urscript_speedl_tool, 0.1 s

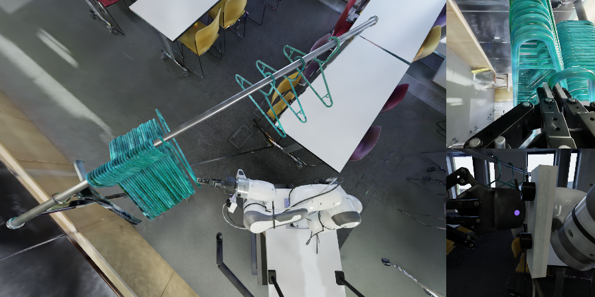R -105 647 -21, -99 -3 16, 3 -100 -1, 6. Camera 1329, 0 98 19, 100 0 0

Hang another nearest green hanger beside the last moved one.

speedl(in_tool([-0.148, 0.020, -0.186, 0.00, 0.00, 0.00]), a=5)
rq_move(255)
